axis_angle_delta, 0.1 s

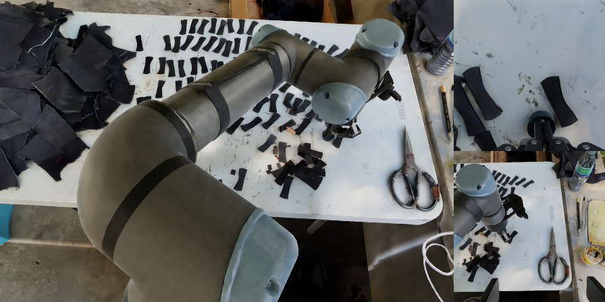R 380 -358 413, 49 0 -87, 0 -100 0, 88. L 570 -234 22, -4 0 -100, -83 -55 3, 5. Camera 147 1 753, 43 3 -90, 6 -100 0

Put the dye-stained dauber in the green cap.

left position: 0.0 -0.1 -0.1; rotation: -0.39 -0.60 -0.70 0.2; gripper: 0.3
